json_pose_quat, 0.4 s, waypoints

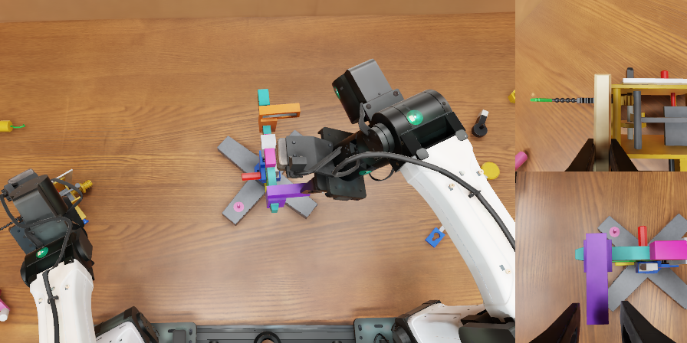R 240 -49 254, -3 50 -87, 100 5 -1, 28. L 220 436 127, 36 63 -69, 65 -70 -31, 10. Camera 21 36 913, 34 -1 -94, -2 -100 0
{"right": {"position": [0.240, -0.049, 0.254], "rotation": [0.189, -0.666, -0.700, -0.176], "gripper": 0.028}, "left": {"position": [0.220, 0.436, 0.127], "rotation": [0.268, -0.875, -0.280, -0.291], "gripper": 0.010}}

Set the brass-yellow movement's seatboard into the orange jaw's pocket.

{"left": {"position": [0.225, 0.440, 0.140], "rotation": [0.271, -0.869, -0.281, -0.305], "gripper": 0.000}}
